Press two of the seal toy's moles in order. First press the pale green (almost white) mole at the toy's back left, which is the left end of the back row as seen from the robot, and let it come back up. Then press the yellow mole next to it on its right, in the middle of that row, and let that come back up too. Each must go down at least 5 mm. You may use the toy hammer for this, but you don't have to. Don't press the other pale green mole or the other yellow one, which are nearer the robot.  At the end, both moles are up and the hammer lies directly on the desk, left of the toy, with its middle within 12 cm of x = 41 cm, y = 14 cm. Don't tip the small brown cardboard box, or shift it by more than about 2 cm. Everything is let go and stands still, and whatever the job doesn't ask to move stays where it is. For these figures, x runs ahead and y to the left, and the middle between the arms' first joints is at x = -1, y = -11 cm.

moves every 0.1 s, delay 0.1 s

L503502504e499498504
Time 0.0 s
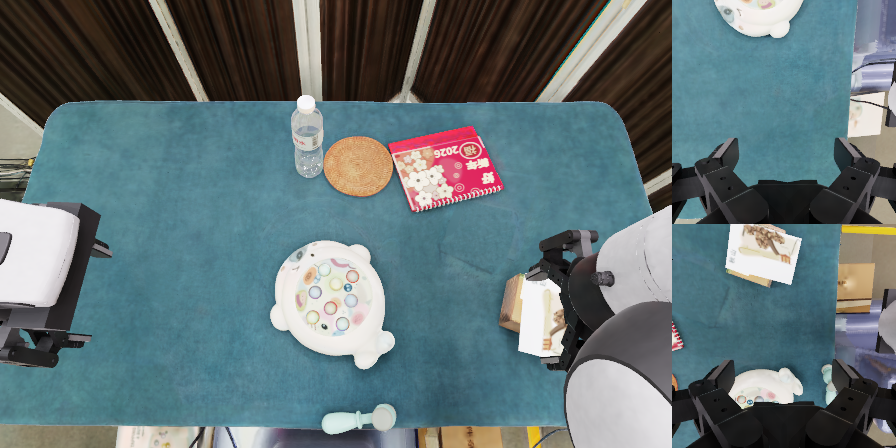C568 R562609263500600499498499400085e558524146 L436606269500600502497502400085e433524150

L512508513500499501500e498492517
L527517526500498501500e496485536
L542527536499497502500e497480554
L553536540499496501500e502481566
L563543538499496501500e508486572
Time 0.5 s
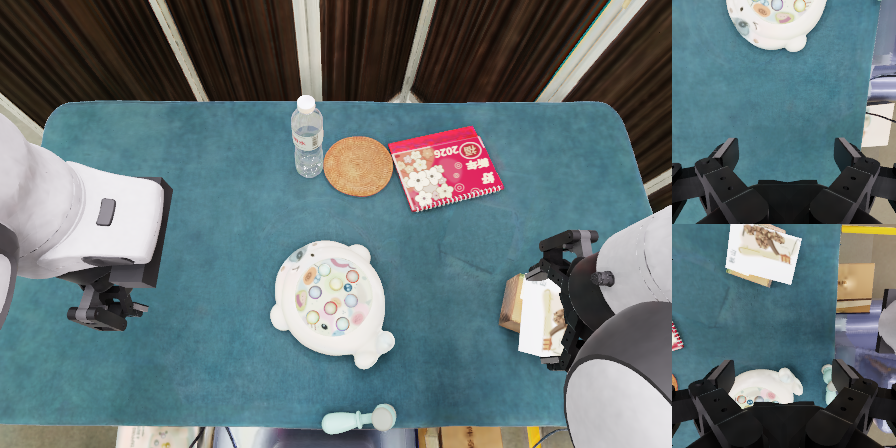C568 R562609263500600499498499400085e558524146 L449615280499600502500502400085e433519165

L570550531500497500500e514493572
L574553521500497500500e520500569
L570553512500497499500e524506561
L561547504499497499500e524510551
L546537500e520510537
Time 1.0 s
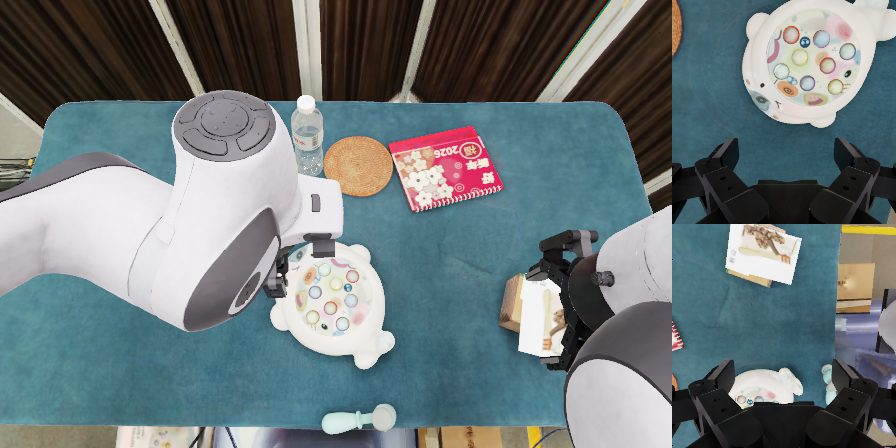C568 R562609263500600499498499400085e558524146 L483639291499600501505501400085e440517197

L526522499499499499500e512507521
L509507500e504502507
hold
L499498501
hold
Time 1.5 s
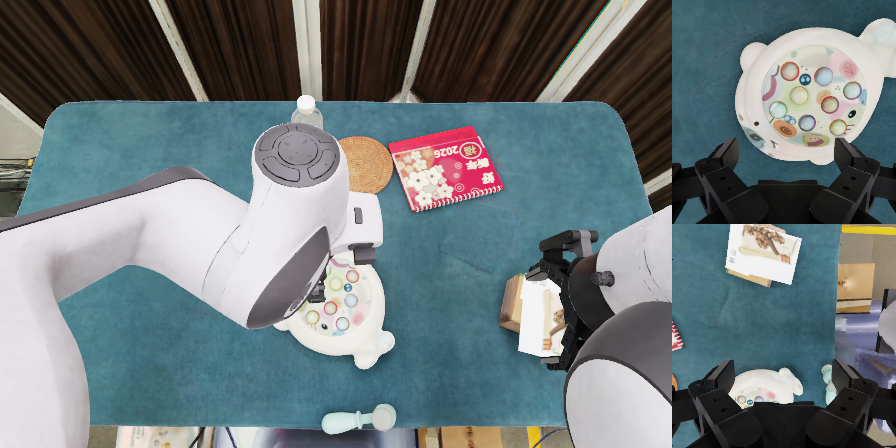C568 R562609263500600499498499400085e558524146 L496650291500600500507500400085e446520208

hold
L503505502500500500460
L505510504500500500460
L507516506500500500460
L506518507501500500460
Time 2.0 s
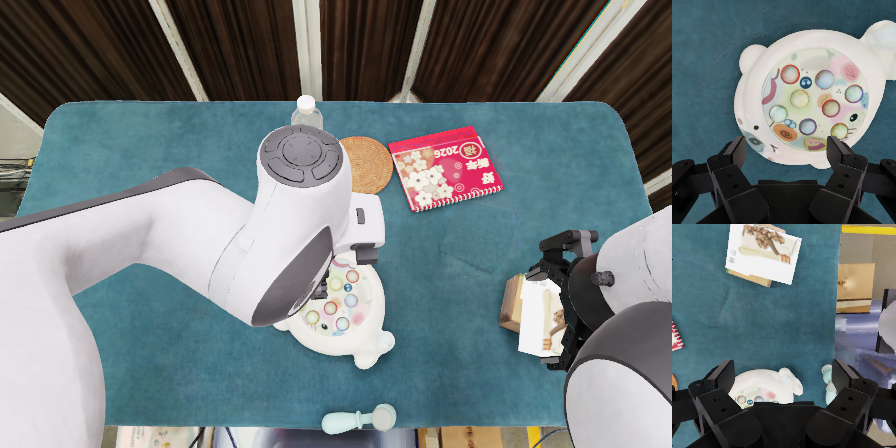C568 R562609263500600499498499400085e558524146 L497652291501600499507499400067e447521210

L505517506501500501460
L504517505500500501460
L503516504500500500460
L502516504501500500467
L500514501501500500477
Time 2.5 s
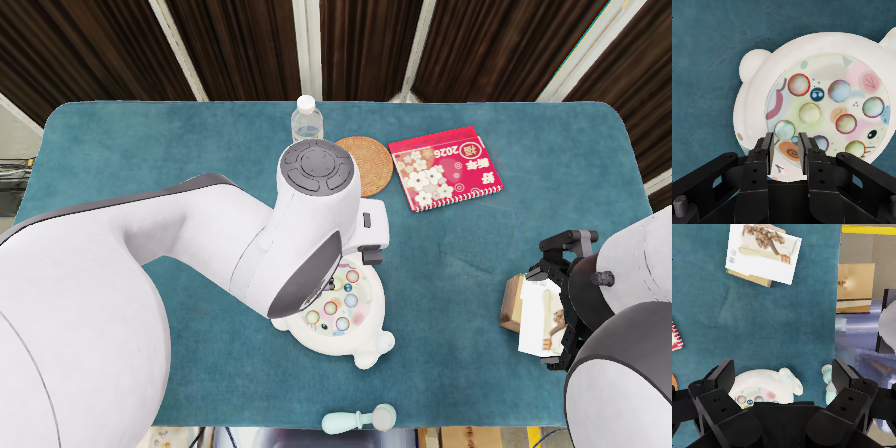C568 R562609263500600499498499400085e558524146 L499661293500600499507499400019e450524218

L500512501500499500487
L500512501
L500512501
L501511501
L500509501
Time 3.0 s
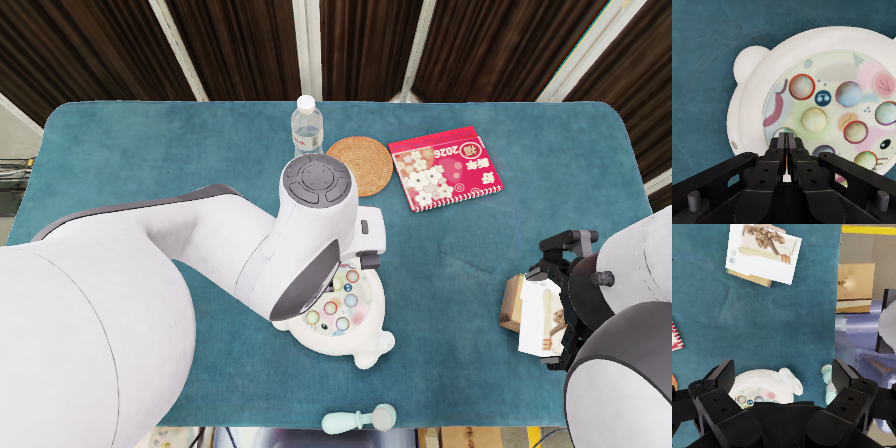C568 R562609263500600499498499400085e558524146 L499667293501600499508499400001e451527221

L500506501
L500503501
L500493501
L501484501
L505480494
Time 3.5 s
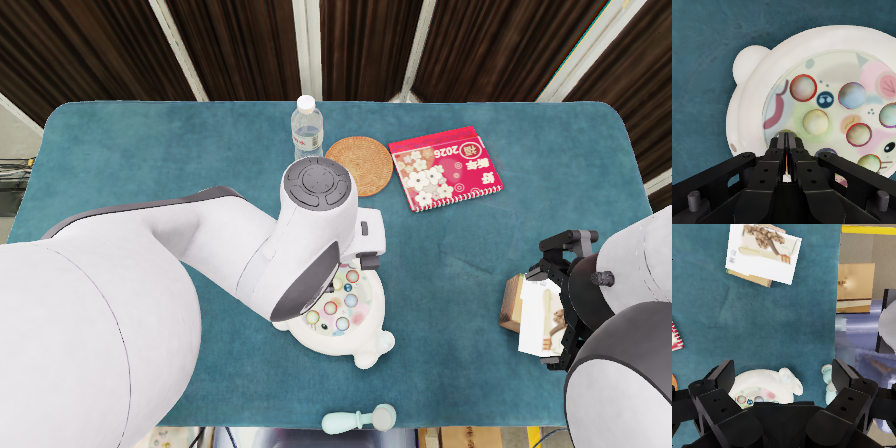C568 R562609263500600499498499400085e558524146 L499669293501600499508499400001e452527222

L509484488
L512497483
L512505483
L508510490
L504513496
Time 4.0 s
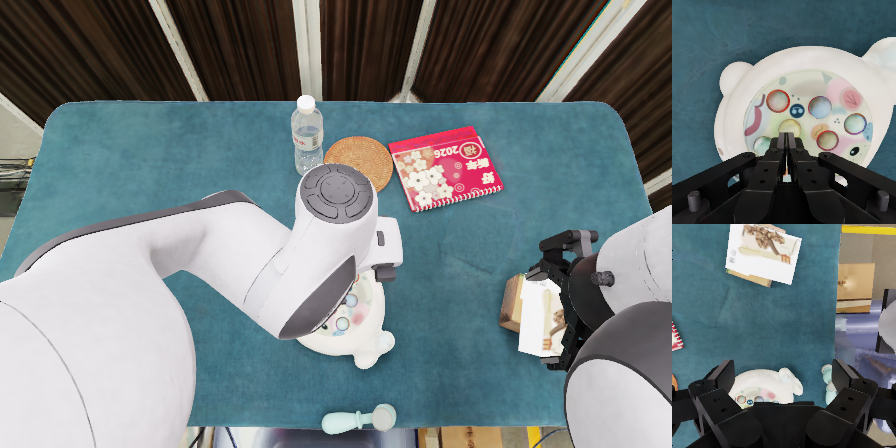C568 R562609263500600499498499400085e558524146 L504663287500600499508499400001e452524217

L500514501
L500513502
L500508501
L500506501
L500503501
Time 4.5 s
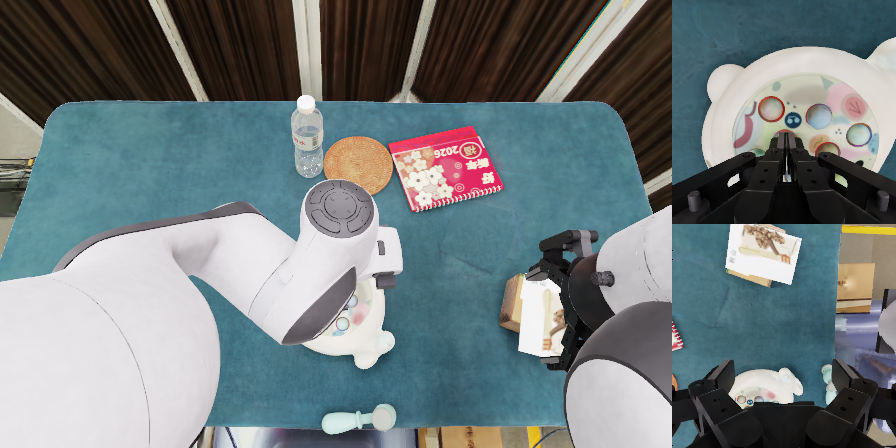C568 R562609263500600499498499400085e558524146 L505669286500600499508499400001e453526219

L500503501
L500493501
L500482501
L500473501501500500540
L500471499500501500540
L500475498499500500540
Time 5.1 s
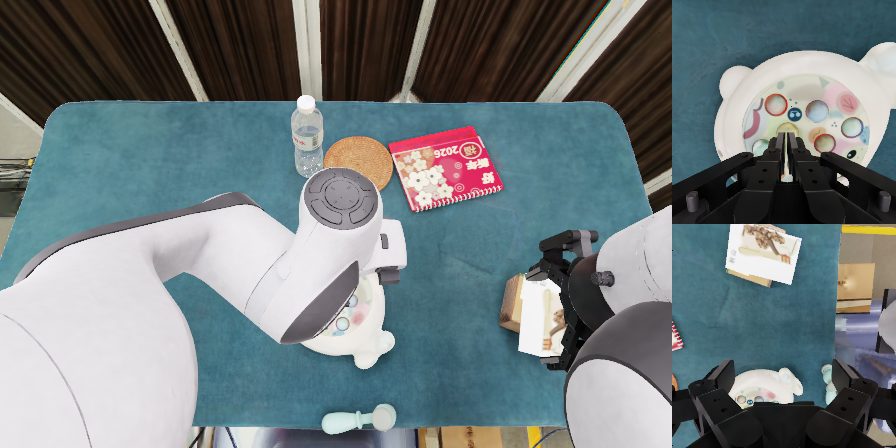C568 R562609263500600499498499400085e558524146 L505661287500600500507500400009e451524215

L499476499499500500540
L500485500500500500540
L500496499500500500533
L500504499500500500523
L500502501500500500514
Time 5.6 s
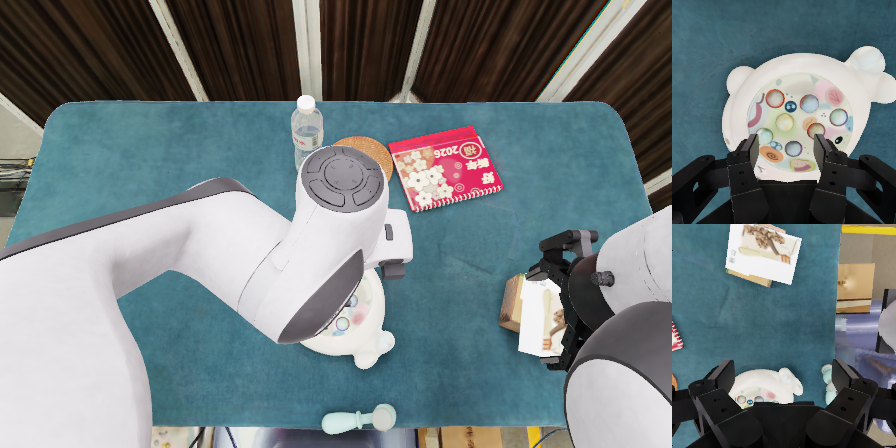C568 R562609263500600499498499400085e558524146 L505653287500600500507500400050e449521210

hold
hold
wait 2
L506503487e501499495
L520507452500498500500e501495482
L531513409500497499500e499491464
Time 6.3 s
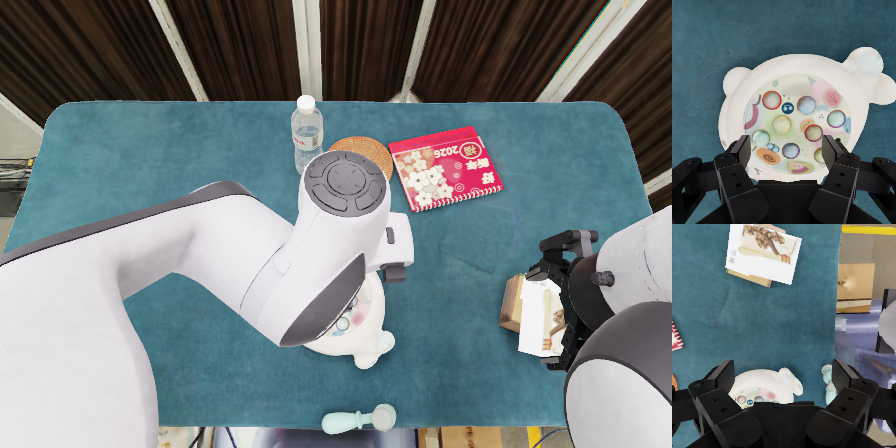C568 R562609263500600499498499400085e558524146 L507654283500600499508499400064e449521208

L526516383500496499500e493489453
L506517388501495499500e486491455
L491515414502495500500e483494465
L489509448501497500500e487497478
L496502482e494499493
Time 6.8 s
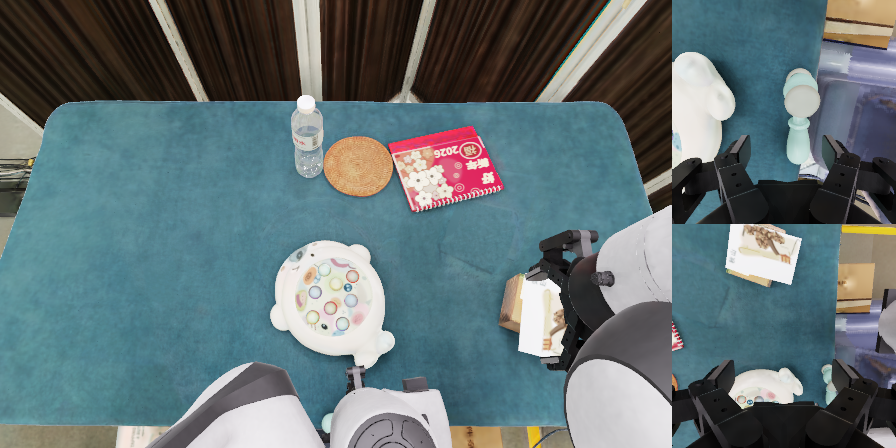C568 R562609263500600499498499400085e558524146 L513662234500600500514500401064e445517190

L501499502
L501500503
hold
hold
hold
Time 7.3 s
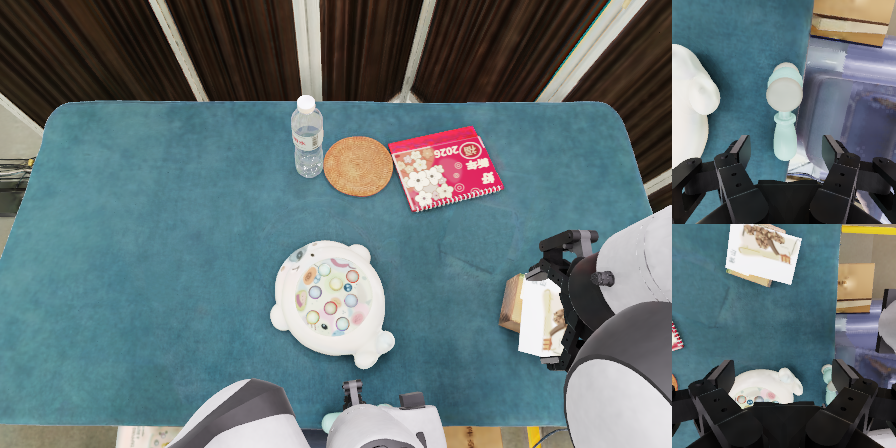C568 R562609263500600499498499400085e558524146 L512663229500600500515500401064e445517189

hold
L500512500500500499487
L500524501500501500487
L499532501500501500490
L501530502
L501521502501500499489
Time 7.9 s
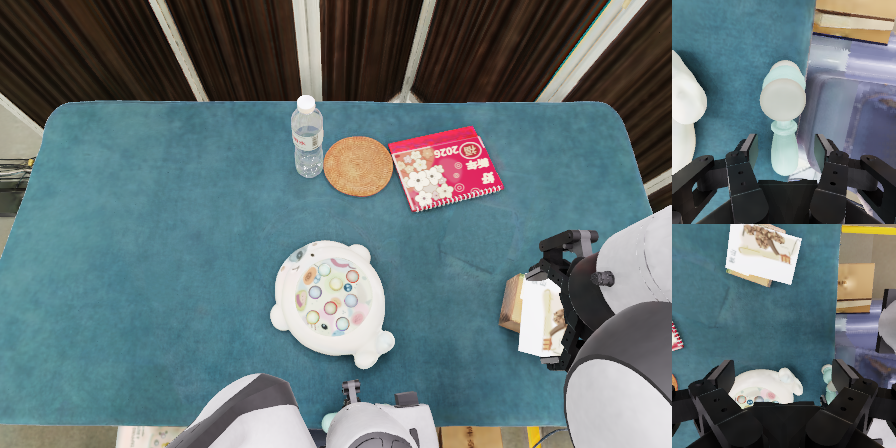C568 R562609263500600499498499400085e558524146 L512672229500600499514499401051e452519196

L500518501501500500489
L500511501500500500460
L501508501500500500460
L501503500500500500462
L500501500500500500472
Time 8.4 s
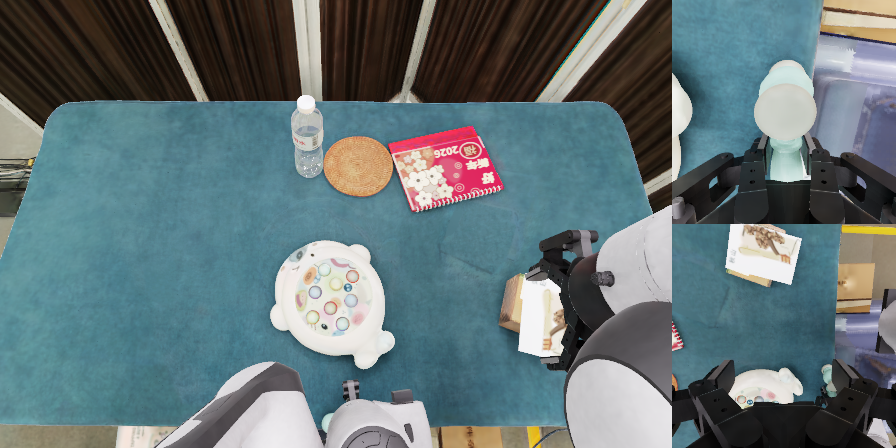C568 R562609263500600499498499400085e558524146 L512679230500600500514500401027e459522203

L499501500500500500476
L499501500500500500476
L499501500500500500476
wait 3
L500495500
L499489500
L500470500
L500456499
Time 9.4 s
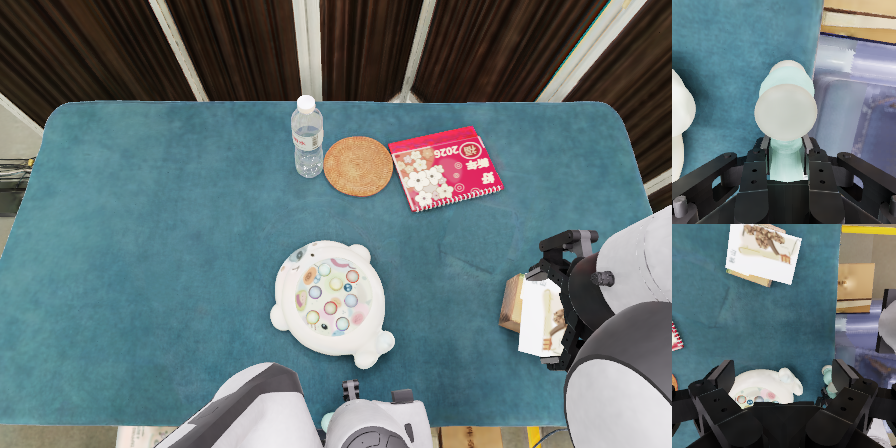C568 R562609263500600499498499400085e558524146 L512677230500600500514500401025e456521201

L500450498
L499454498
L500475499
L500492499
L500503499
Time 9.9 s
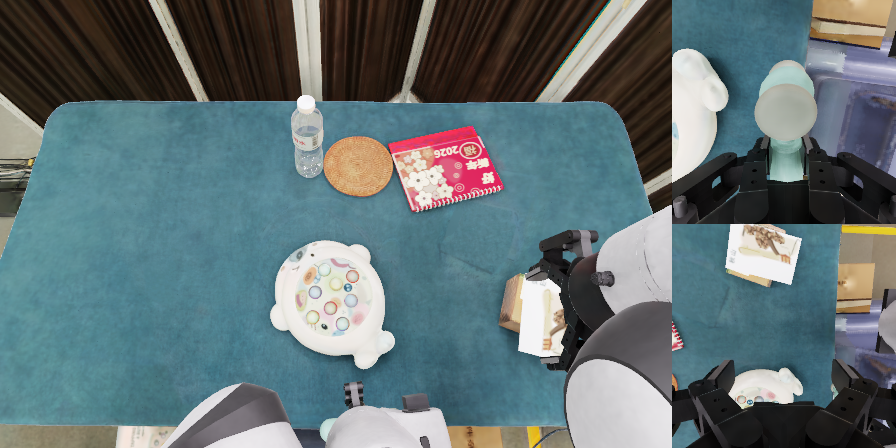C568 R562609263500600499498499400085e558524146 L512658230500600501514501401025e439516184

hold
L501497500
L500498499
hold
hold
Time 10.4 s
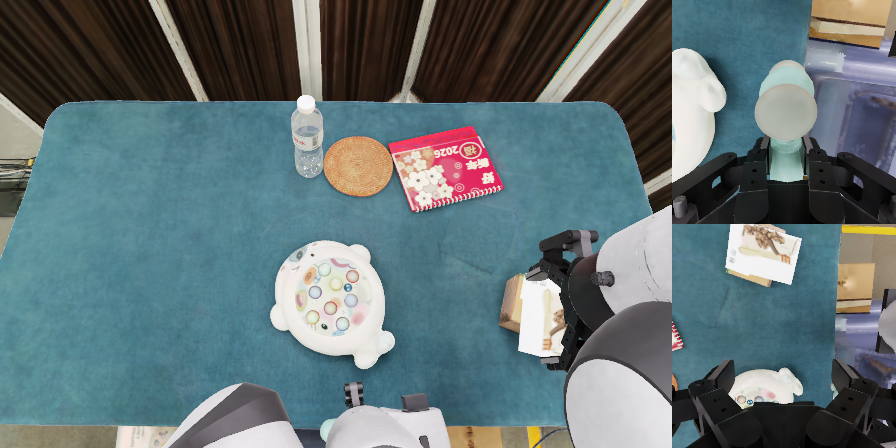C568 R562609263500600499498499400085e558524146 L512658230500600500514500401025e440516184

hold
L498499504e500500501
L492499517e501500504
L483499535e501500508
L472500551499501500490e502500512
L462500560e502500516
L451501565e500501518
L438500565500500500490e496501517
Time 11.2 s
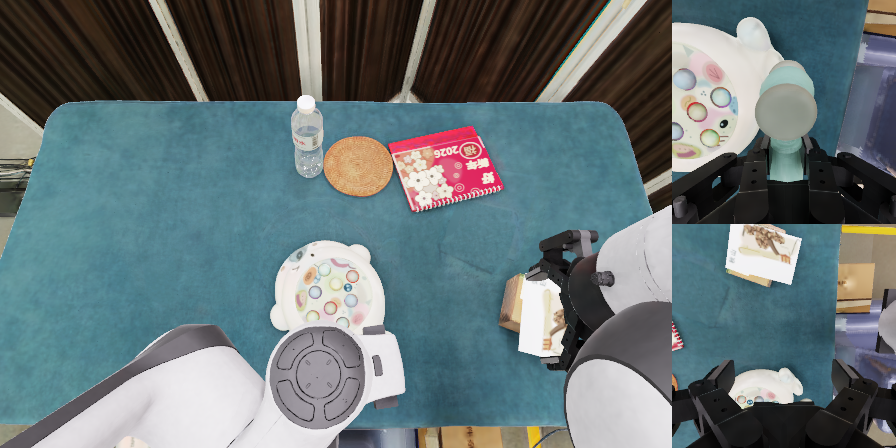C568 R562609263500600499498499400085e558524146 L498657252501600499513499401025e440516189

L427501561e494501517
L419501554e492501516
L415502545e491501515
L417502534501501501490e490501513
L422502523e490501510
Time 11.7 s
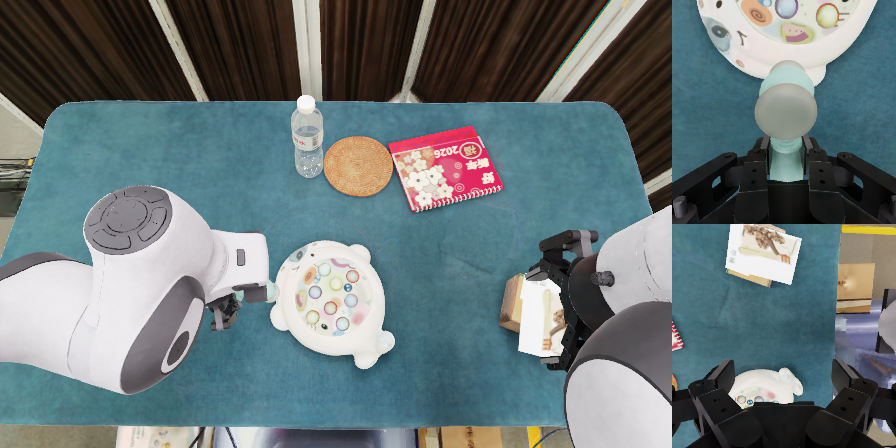C568 R562609263500600499498499400085e558524146 L457657280501600499514499401025e436517197

L434502514e491501507
L450502507e494501506
L472502504e497501505
L491501502e499501503
hold
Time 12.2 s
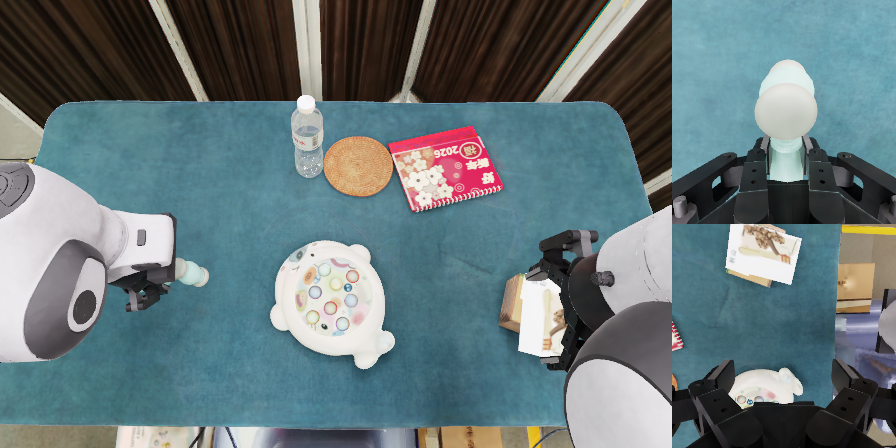C568 R562609263500600499498499400085e558524146 L430658285501600500513500401025e432517199

hold
L498502500
L498502500
hold
hold
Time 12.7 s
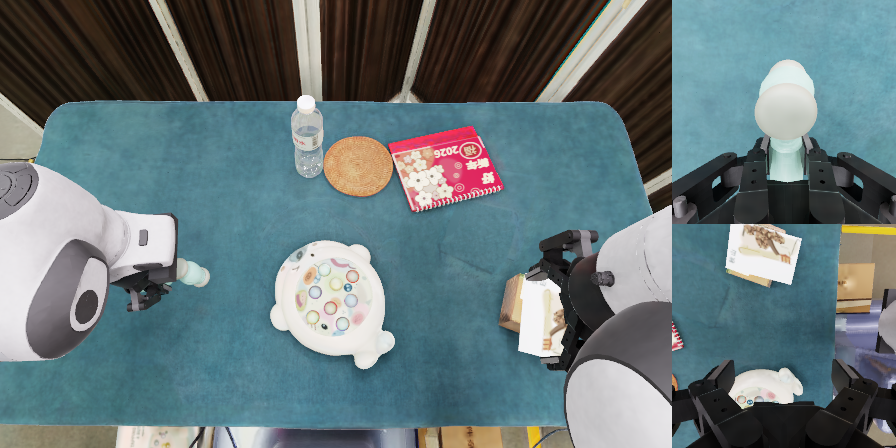C568 R562609263500600499498499400085e558524146 L430658286501600500513500401025e432517201

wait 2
L500515500
L500529500
L501534500
L501525501
L501516501
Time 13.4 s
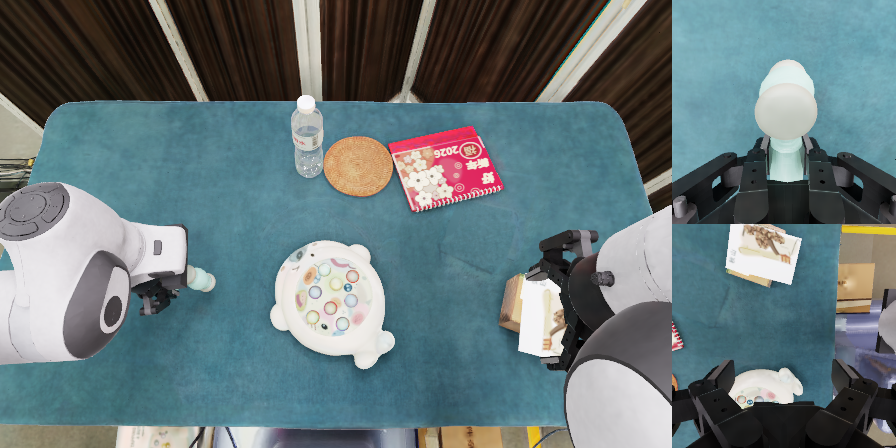C568 R562609263500600499498499400085e558524146 L430669285500600500513500401025e434520210

L501515501
L501514501
L501510501
L500507501
L500507500
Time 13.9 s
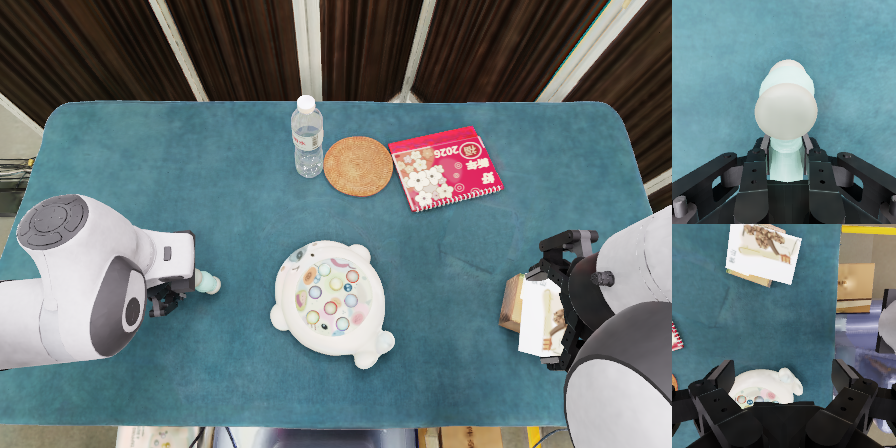C568 R562609263500600499498499400085e558524146 L430675286500600500513500401025e435523217

L501506500
L501506500
L500506501
L500506501
L500503501
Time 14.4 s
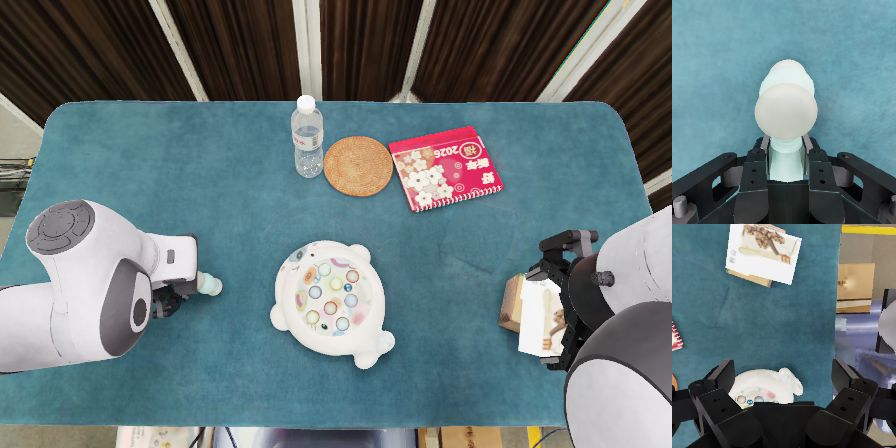C568 R562609263500600499498499400085e558524146 L430679286500600500513500401025e436524221

hold
hold
hold
L501500500500499500540
L501500500500499500540
L501499500500500500540
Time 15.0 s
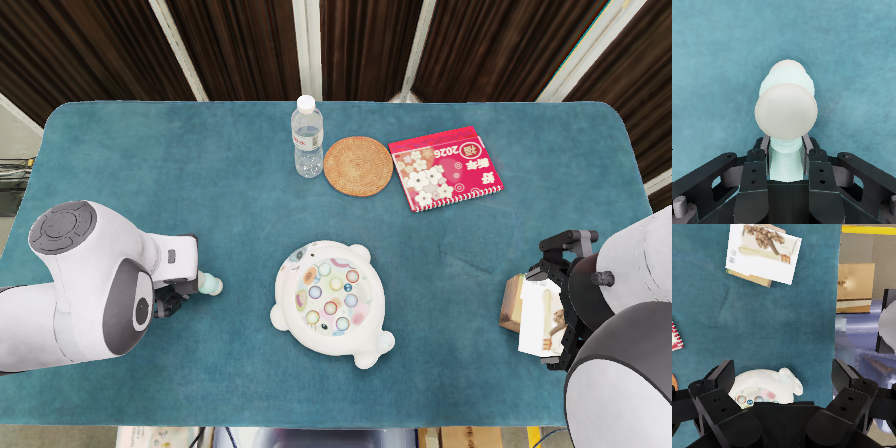C568 R562609263500600499498499400085e558524146 L430679286500600500514500401029e436524221

L500499500500500500540
L500492499500500500540
L500486499500500500533
L500468499500500500524
L500456499499500501515
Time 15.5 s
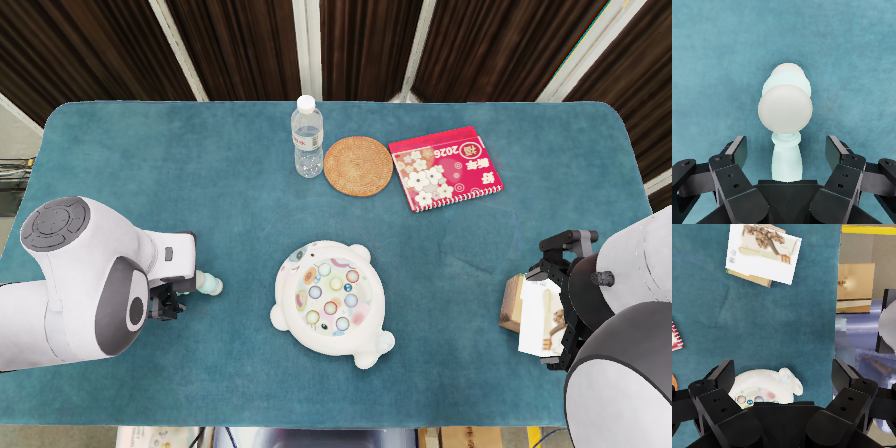C568 R562609263500600499498499400085e558524146 L430675286501600500513500401075e435522216

L499449498499500501505
L499452498
L499476498
L499495499
L499506500
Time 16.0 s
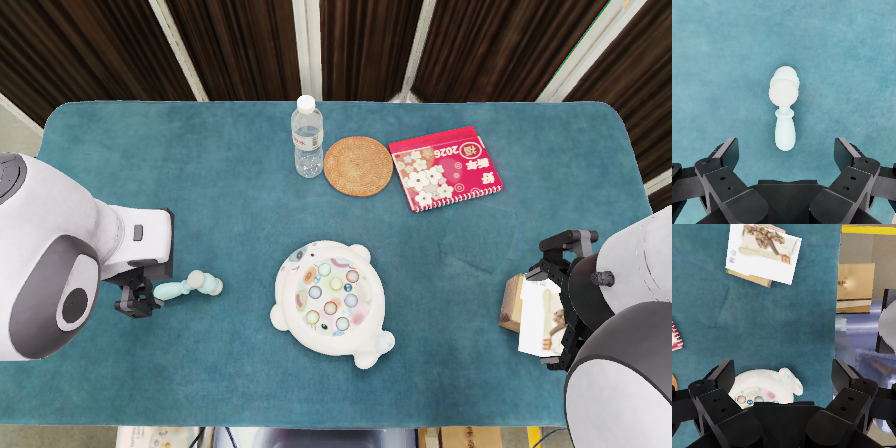C568 R562609263500600499498499400085e558524146 L430654286500600500513500401085e431517196

L500503501
L500498501
hold
hold
hold
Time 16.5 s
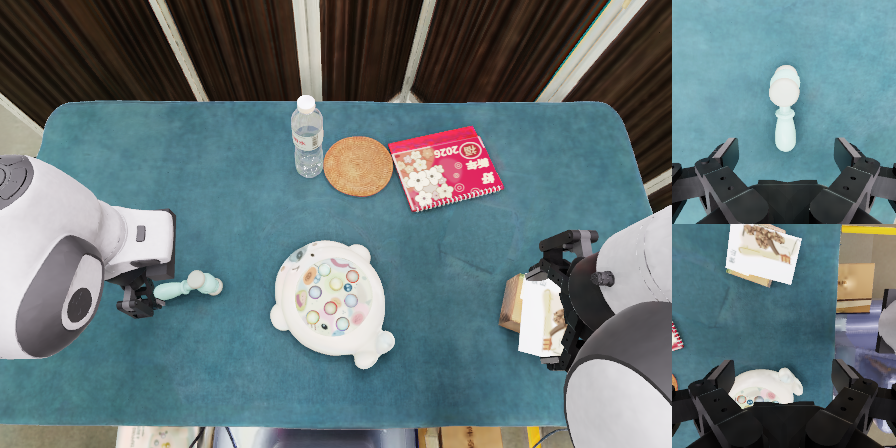C568 R562609263500600499498499400085e558524146 L430655286500600500513500401085e431517197

hold
hold
hold
hold
hold
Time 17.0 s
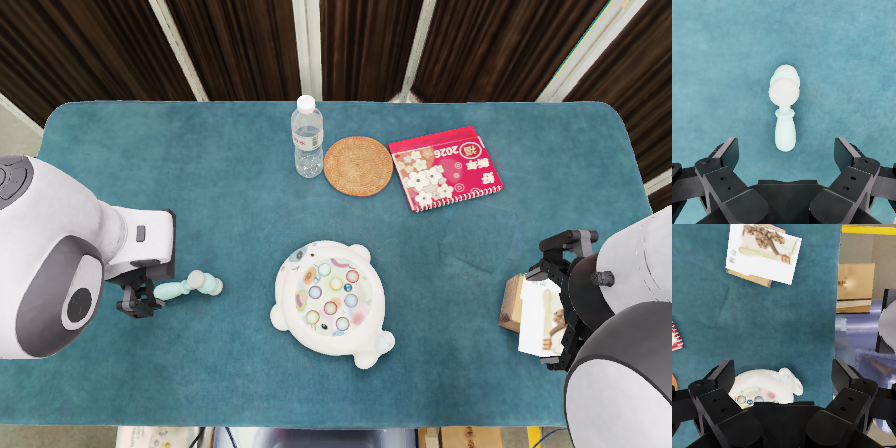C568 R562609263500600499498499400085e558524146 L430655286500600500513500401085e431517197

hold
hold
hold
hold
hold
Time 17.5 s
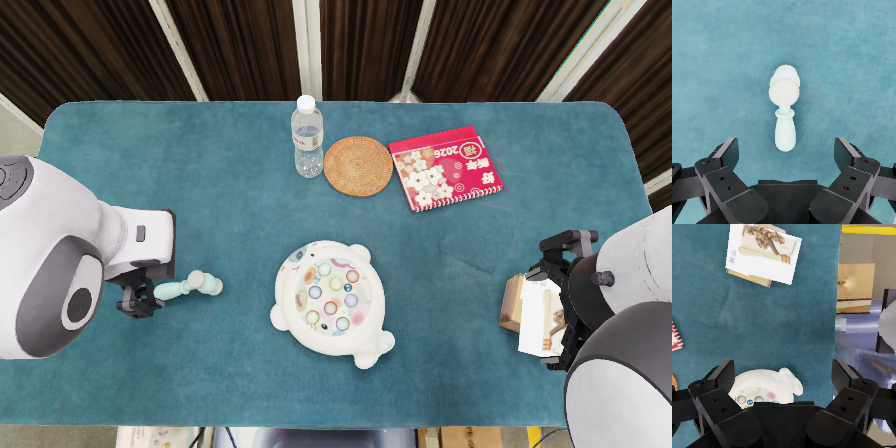C568 R562609263500600499498499400085e558524146 L430655286500600500513500401085e431517197

hold
hold
hold
hold
hold
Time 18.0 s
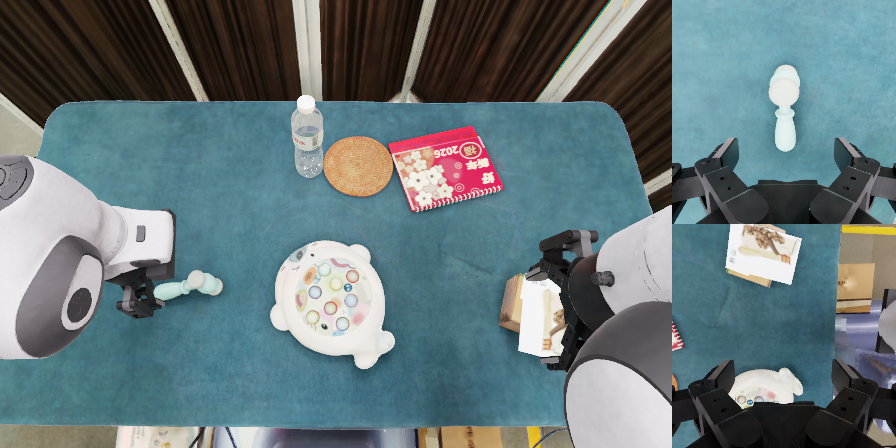C568 R562609263500600499498499400085e558524146 L430655286500600500513500401085e431517197

done
